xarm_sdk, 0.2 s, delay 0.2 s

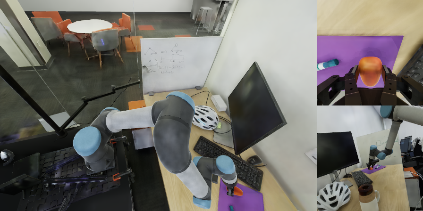R 695 -347 57, 38 -32 -87, 65 76 1, 43. Camera 199 -349 913, 24 63 -74, 95 -30 5
arm.set_servo_cartesian([694.5, -347.2, 57.4, 179.3, 29.6, 138.8])
arm.set_gripper_position(434)

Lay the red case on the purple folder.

arm.set_servo_cartesian([699.4, -358.7, 53.8, 180.1, 30.1, 138.3])
arm.set_gripper_position(34)
